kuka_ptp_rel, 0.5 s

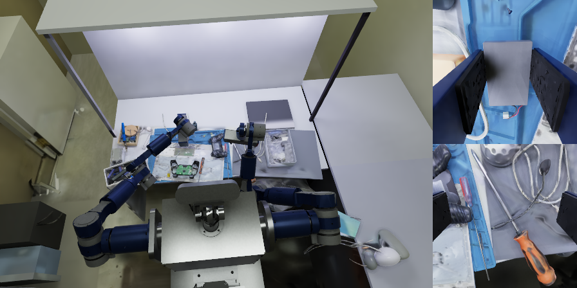R joints -64 125 83 -110 -45 115 4, 462 -173 161, 35 -10 -93, -26 -97 0, 86. L joints -142 -108 144 -41 -19 76 41, 611 113 21, 29 1 -96, -96 2 -29, 33. Camera -172 -12 1258, 50 -3 -86, -9 -100 -1

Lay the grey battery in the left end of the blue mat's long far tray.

L: PTP_REL {A1 -0.21, A2 -0.32, A3 -0.21, A4 0.79, A5 0.29, A6 -0.62, A7 0.49}
L: GRIP(19.7)
